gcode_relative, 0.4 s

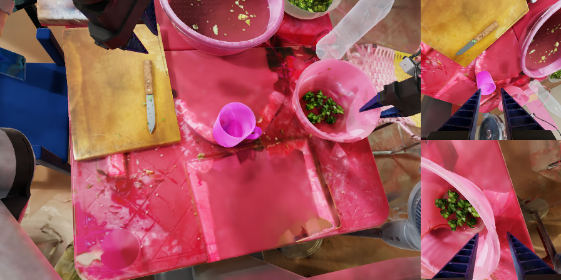R 359 -416 80, 10 25 -96, -34 -90 -27, 50. L 470 172 274, 7 -34 -94, 81 -53 25, 36. Camera 166 188 705, 24 -22 -95, -15 -97 18

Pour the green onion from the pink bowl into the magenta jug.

T1 G91 G1 X0.8 Y1.3 Z-7.6 A0.0 B0.0 C0.0 S50.3
T2 G91 G1 X0.0 Y0.0 Z0.0 A0.0 B0.0 C0.0 S35.9
